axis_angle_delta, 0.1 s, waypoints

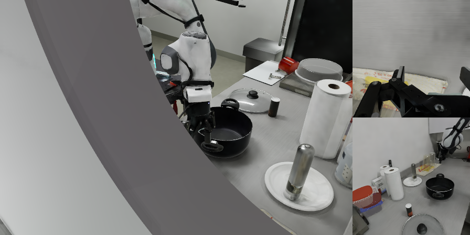R 606 -330 204, 22 -17 -96, 4 99 -16, 86. Camera 1006 -903 781, -54 63 -56, 76 65 0

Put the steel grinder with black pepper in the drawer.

position: 11.2 7.0 1.0; rotation: 0.14 -0.95 -0.27 11.3; gripper: 8.5
